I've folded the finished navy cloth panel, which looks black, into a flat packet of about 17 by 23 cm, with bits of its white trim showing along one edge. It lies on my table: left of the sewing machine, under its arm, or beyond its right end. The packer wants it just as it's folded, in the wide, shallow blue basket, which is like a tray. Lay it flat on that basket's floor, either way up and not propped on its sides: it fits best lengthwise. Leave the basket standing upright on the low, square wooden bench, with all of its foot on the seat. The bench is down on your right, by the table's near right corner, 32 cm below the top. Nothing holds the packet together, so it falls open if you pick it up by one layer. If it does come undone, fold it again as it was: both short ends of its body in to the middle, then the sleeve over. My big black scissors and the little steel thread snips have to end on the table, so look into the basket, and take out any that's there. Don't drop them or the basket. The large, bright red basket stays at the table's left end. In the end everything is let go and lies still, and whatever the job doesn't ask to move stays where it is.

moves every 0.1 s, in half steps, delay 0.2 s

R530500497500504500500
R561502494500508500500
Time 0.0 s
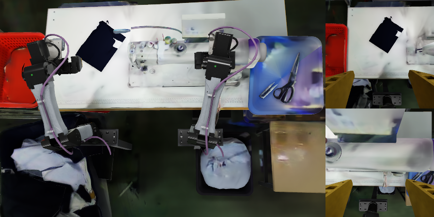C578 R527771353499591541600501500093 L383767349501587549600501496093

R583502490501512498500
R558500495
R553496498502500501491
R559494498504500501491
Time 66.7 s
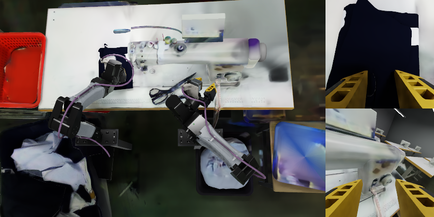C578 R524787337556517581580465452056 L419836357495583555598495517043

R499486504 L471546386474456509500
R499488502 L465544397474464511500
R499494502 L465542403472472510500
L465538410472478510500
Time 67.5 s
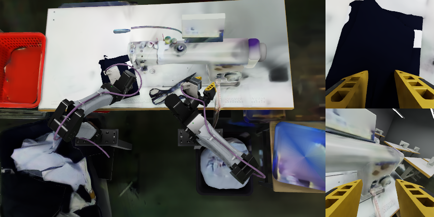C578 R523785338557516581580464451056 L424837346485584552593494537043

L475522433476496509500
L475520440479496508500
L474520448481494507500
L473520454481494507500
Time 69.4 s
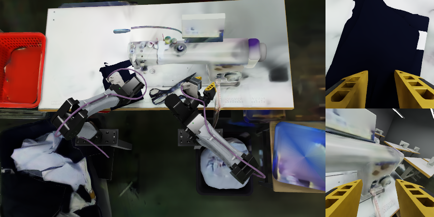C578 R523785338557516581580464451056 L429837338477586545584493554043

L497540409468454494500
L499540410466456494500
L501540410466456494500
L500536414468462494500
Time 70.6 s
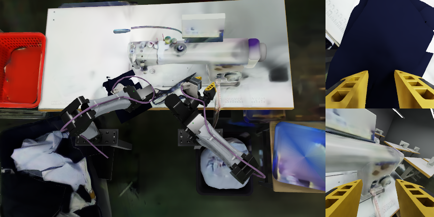C578 R523785338557516581580464451056 L437835323473593523567501575043

L423368499504536508500
L423404497502530513500
L432446496500518519500
L448486492499510523500
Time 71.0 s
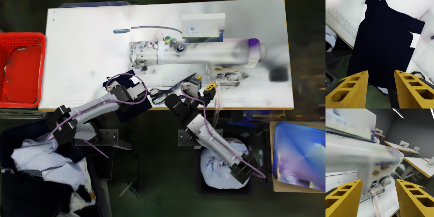C578 R523785338557516581580464451056 L433818323485595529575492566043

L457494497500504521500
L462494501503502518500
L464494501503500516500
L470494503504498514500
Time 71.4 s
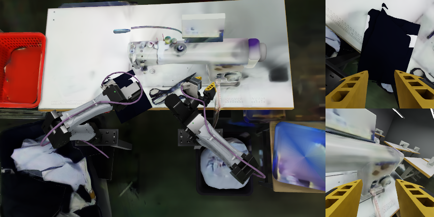C578 R523785338557516581580464451056 L431817321482595527579497562043

L476496503503498509500
L484498503503498505500
L491500501
L496500499
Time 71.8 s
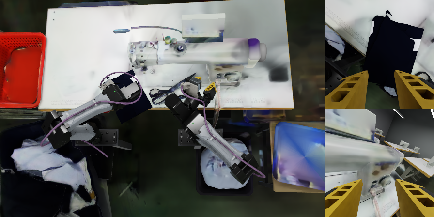C578 R523785338557516581580464451056 L427816322477593528578501562043

hold
hold
hold
hold
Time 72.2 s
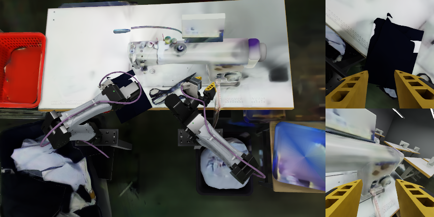C578 R523785338557516581580464451056 L427816322476593529578501562043

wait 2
R480506502496490492500 L479490514500508500500
R460514506492482485500 L456478528502516501500
R448518507491478481500 L442470536502520501500
R444524505490478478500 L439466542502528501500
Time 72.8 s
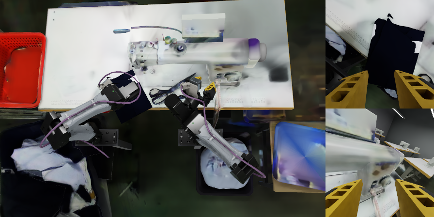C578 R521786338554516583581462455056 L423815323477593529579501562043

R446528504491478476500 L438468544501534503500
R451528502491480476500 L443470543501536504500
R452532500493478477500 L448470545501538503500
R449536497491478474500 L453468548502540501500
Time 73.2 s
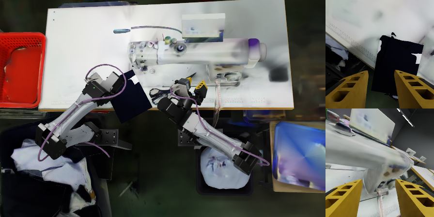C578 R510788339543516589582451469056 L410809329478592532583501556043

R451538495493478475500 L459466552505540497500
R450536493494478473500 L463460558508542494500
R453538489494478473500 L465452566513544492500
R453536489495478475500 L467448573518544491500
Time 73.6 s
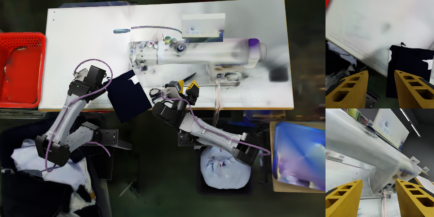C578 R501793339532516593578440483056 L397807331477593529588507547043

R454540488495478475500 L465444577521544492500
R453542483498476474500 L462442580523546493500
R453538483497478476500 L462442580525544493500
R453538481497478476500 L459442586525546495500
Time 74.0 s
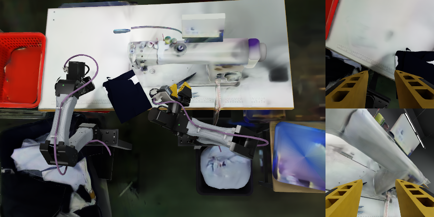C578 R492798337521516596572430496056 L386802335482593531593506536043

R454536479499478477500 L454444586525546495500
R457536478499478477500 L454444586525546495500
R452542472500474475500 L474452576526538496500
R445546468499472470500 L498462566524530497500
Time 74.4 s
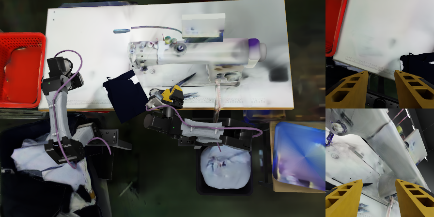C578 R482804333510517598561421507056 L375797340488593534597503524043

R462536475501478477500 L510470555524522497500
R458536472501478477500 L509470553522516496500
R453538469499474477500 L507470552522512496500
R459536470499478477500 L505470552522510496500
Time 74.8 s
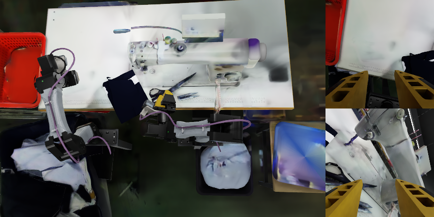C578 R474809329499517599548414515056 L374796341492593536599503515043

R455538469499476477500 L502472547521506498500
R448538465497474476500 L502480534517504499500
R453534469496476480500 L499488523511502499500
R448536465495474477500 L498492512
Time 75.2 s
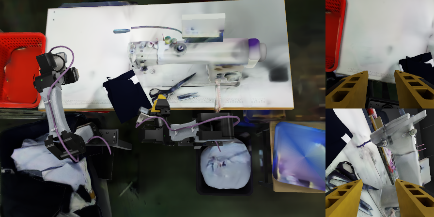C578 R466815324489518598532408520056 L375794346495590543599500512043

R439534460494474479500 L498496506
R444532464495476482500
R443536461494474479500
R442538459493472477500
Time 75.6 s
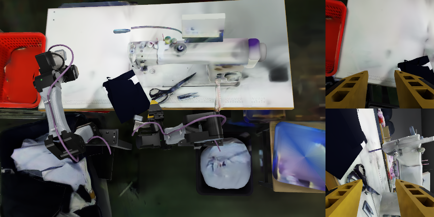C578 R458821318479521595516405525056 L375793348496589546599499511043

R447534460494474479500
R444536457495474477500
R443542455495472475500
R451536462494476479500
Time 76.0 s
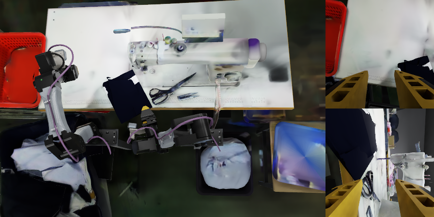C578 R450826312471526592502404528056 L375793348496589546599499511043

R458544466495478482500
R463550470495480484500
R472564476495484488500
R479566485495488494500
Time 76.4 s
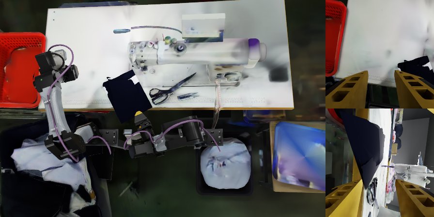C578 R444833307465530589488405528056 L375793348496589546599499511043

R484554499496492501500
R484542510494494505500
R485524521496496505500
R489514528496498505500
